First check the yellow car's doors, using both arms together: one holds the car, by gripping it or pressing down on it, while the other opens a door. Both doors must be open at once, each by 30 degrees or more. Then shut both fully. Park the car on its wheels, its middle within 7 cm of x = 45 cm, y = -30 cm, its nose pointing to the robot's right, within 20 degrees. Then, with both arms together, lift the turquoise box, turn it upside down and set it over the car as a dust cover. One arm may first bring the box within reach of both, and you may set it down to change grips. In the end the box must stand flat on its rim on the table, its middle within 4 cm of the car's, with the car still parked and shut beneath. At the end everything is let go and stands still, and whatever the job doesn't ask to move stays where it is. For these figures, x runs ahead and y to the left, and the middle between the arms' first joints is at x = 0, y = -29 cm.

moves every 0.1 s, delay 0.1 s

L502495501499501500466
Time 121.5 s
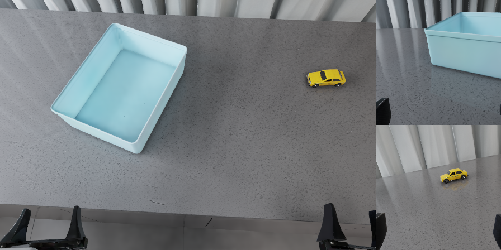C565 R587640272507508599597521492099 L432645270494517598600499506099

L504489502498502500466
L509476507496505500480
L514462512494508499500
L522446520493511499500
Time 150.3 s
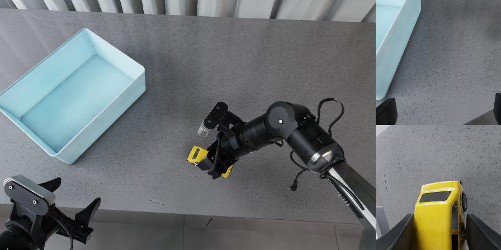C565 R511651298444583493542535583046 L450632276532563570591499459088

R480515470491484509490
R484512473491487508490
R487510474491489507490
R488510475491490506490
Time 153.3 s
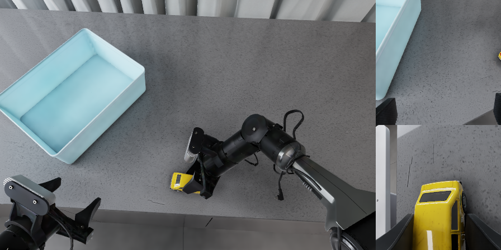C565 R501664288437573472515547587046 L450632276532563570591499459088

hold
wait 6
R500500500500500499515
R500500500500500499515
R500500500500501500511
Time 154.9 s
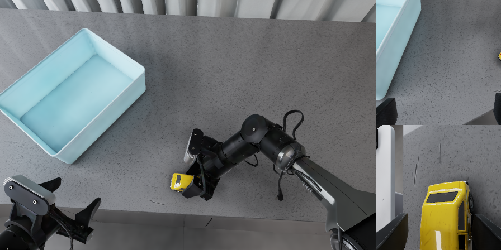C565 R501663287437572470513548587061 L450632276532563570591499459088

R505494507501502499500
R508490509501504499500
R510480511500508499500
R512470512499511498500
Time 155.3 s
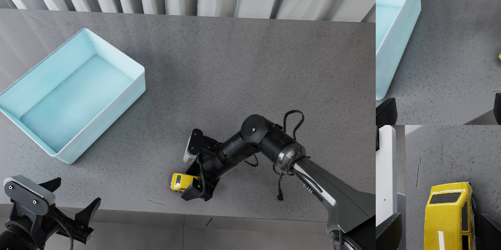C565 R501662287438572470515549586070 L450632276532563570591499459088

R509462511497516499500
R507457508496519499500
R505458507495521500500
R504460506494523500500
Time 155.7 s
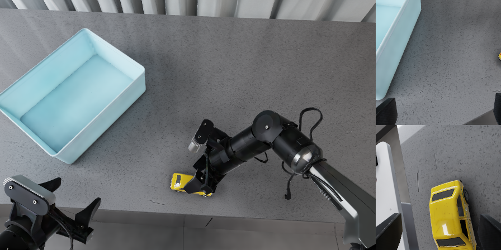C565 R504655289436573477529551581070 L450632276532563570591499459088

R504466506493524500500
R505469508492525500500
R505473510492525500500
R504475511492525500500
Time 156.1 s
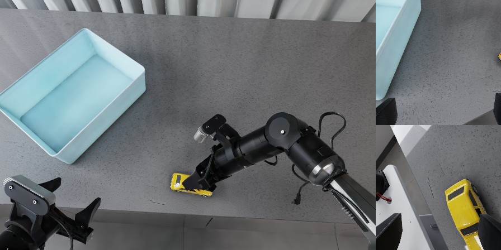C565 R505645287433573485550559564070 L450632276532563570591499459088

R504478511492525501500
R504480512492524501500
R504482512491524501500
R504483512491524501500
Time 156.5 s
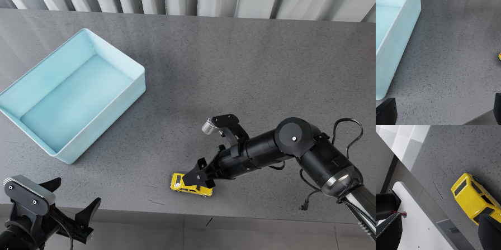C565 R506640287432572490563565541070 L450632276532563570591499459088

R505485513491524502500 L502500501499502500500
R505487513491524502500 L504500502499503501500
R504489514493521502500 L507500503499506501500
R503490514495518502500 L508500504499507502500
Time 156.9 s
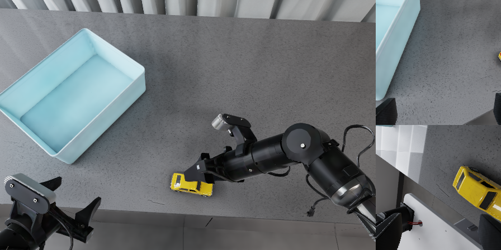C565 R508638286431572494571569516070 L450632277533564569591499458088

R503491514497515502500 L508501505499508503500
R503492514498514501500 L510500504499509502500
R502491515500511501500 L507500503500507502500
R501491515503508502500 L505499501500504501500
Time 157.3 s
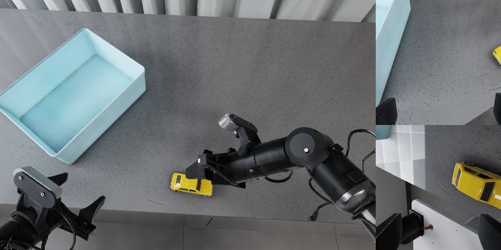C565 R508638286431572496572569500070 L452633278537566566587500451088

R501492515505505502500 L504499500
R501491515506504502500 L504499499
R500491515506504502500 L503500499
R500491515506504502500 L502500499
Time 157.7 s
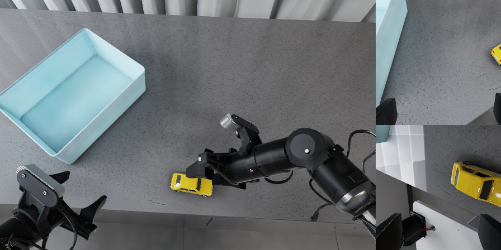C565 R509638286431572497572569497070 L453633278538566565586501449088

R500492513505503502500
R500493509504502501500
R500495505
R499497502
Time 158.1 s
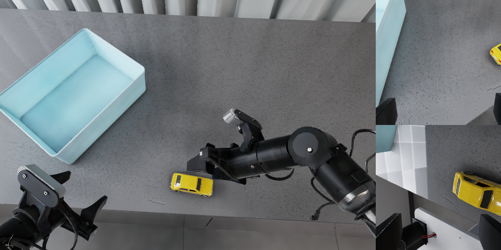C565 R509636289430571502571570497070 L453633278538566565586501448088

hold
hold
R501501500495506500500 L509500504499508502500
R503502499489512500500 L517501508499515503500
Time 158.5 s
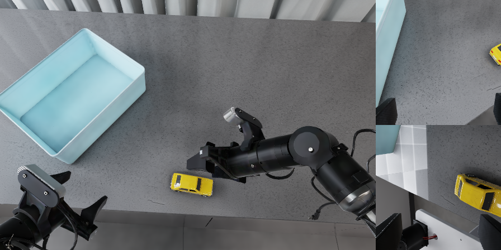C565 R509636289430571503571570497070 L453633278539566564585501448088

R504504499485517500500 L524502510499520504500
R505507498483519500500 L527503510499523505500
R505510498483519500500 L529503508499523504500
R505511498482519500500 L530504507500524504500
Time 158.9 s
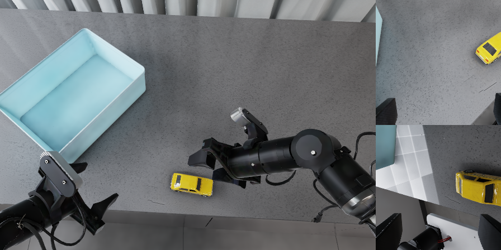C565 R510636289430571505568569476070 L460634282548569554573503432088

R505512498482519499500 L532505505500524503500
R506513498482519499500 L533506504500524503500
R506514498482519499500 L534507503500524503500
R506515497482519499500 L535507501500525502500
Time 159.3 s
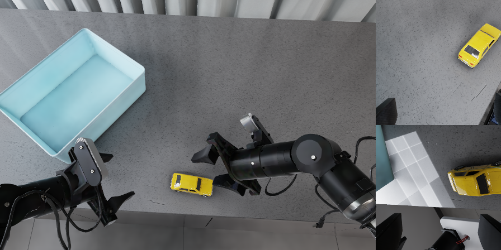C565 R511638289431572507560563450070 L470637285556573539554504416088

R506516497482519499500 L535509499500525502500
R506516497482519499500 L535511498500525501500
R506517497482518499500 L536514497499525501500
R506518496482518498500 L536516496499526501500
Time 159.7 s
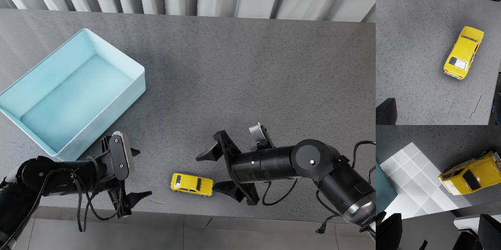C565 R512641289432573508546552428070 L480642288562575523531504405088

R506518496483518498500 L535520495498525500500
R506519496483518498500 L533523493497525500500
R505515496487512498500 L523515492498519499500
R505515495487512498500 L520513491498517498500
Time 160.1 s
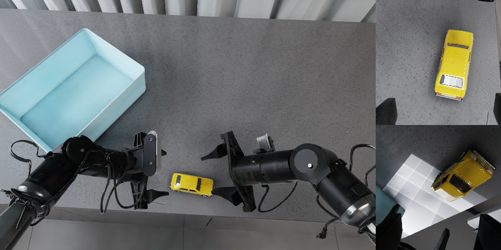C565 R514645288433574509530538412070 L491652290563577506507502400088

R505516495488512498500 L517511490497515498500
R505517494488511498500 L516509489497514498500
R506518494487512497500 L512505488497513497500
R506519494485514497500 L510502488498511497500
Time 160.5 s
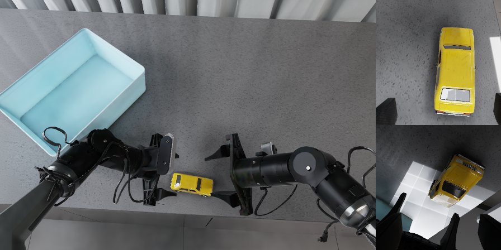C565 R515648288435575509517527405070 L496660291563578497496499400088

R505517494488511497500 L507496487498509497500
R505518494488511497500 L505491486498507497500
R505518494488510497500 L503487487499506497500
R506519493488510497500 L502485486499505497500
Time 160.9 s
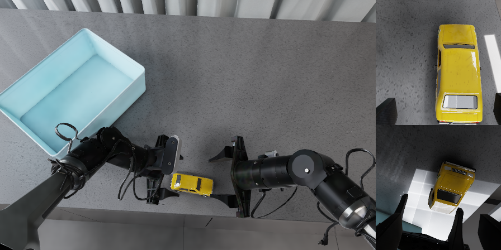C565 R516650288436576510504516401070 L497663291562578493492498400088

R506519493488510497500 L502485485499505497500
R506519493488509497500 L502486485499505497500
R505518493489508497500 L501487487499505497500
R504517493490507497500 L501490491500503498500
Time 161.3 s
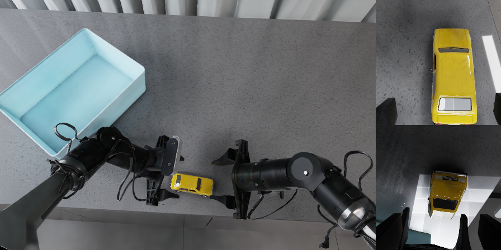C565 R517653287437577510492506400070 L498661290563577491489497401088

R504517493491506497500 L500495494
R504516494493503497500 L500498497
R503514494495501497500 L500501498
R502512494496500497500 L500502499
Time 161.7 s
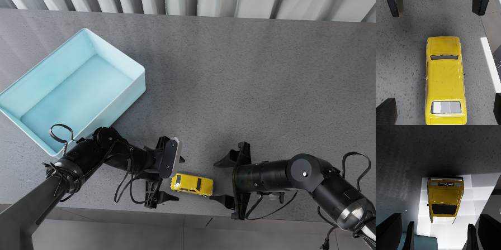C565 R517654286438578510486501401070 L498659288564576490487498401088

R502512494496500497500
R502512494496499497500
R503512494497499497500
R502510495497499497500
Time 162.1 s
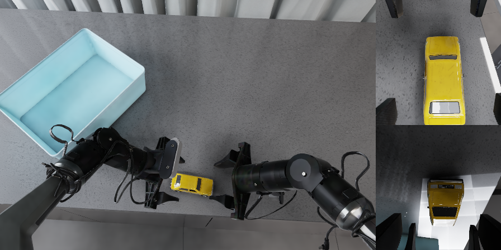C565 R518655286438578509485500401070 L498659288564576490487498401088

R502506496
R501503498
hold
hold
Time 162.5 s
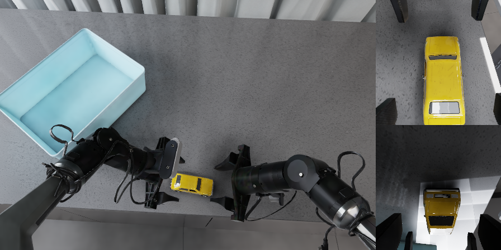C565 R518657285440580508485498401070 L498659288564576490487498401088

hold
R499502500
R498504500
R495510500
R493513500
R493510501501499501500
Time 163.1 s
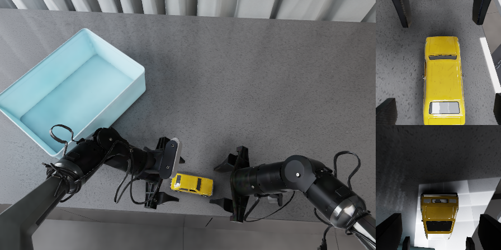C565 R518659285441580506486497401070 L498659288564576490487498401088

R494508502
R494506502
R494507502
R494506502
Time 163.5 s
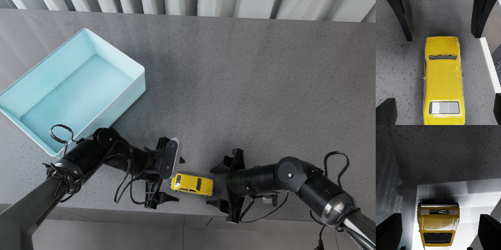C565 R516663285441580506487498401070 L498659288564576490487498401088

R496504501
R496504501
R496504501
R497502501500500501494
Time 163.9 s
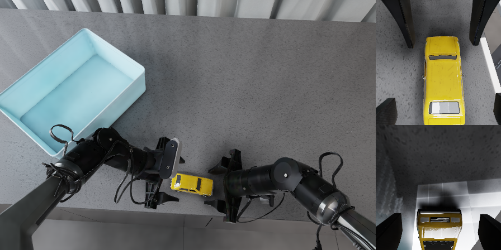C565 R515665285441580506487498401070 L498659288564576490487498401088

R497500500500500501494
R498499500501499501488
R498498501501500501488
R498498501501500501488
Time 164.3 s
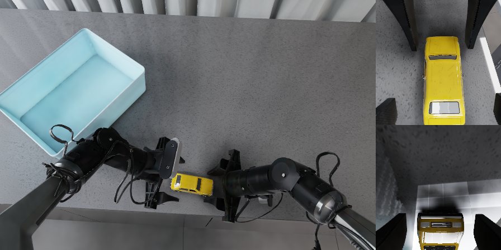C565 R515666285441580506487498401059 L498659288564576490487498401088

R499498500500500501491
R499498500500500501494
R499498500
hold
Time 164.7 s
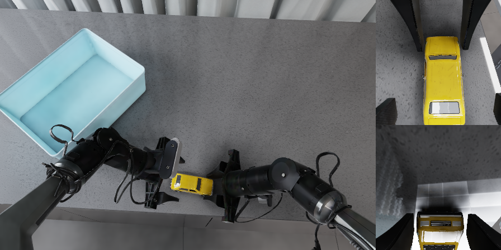C565 R514666285440580506487498401048 L498659288564576490487498401088

hold
hold
R500499501501500500494
R500499501501500500494
R500499500501500500488
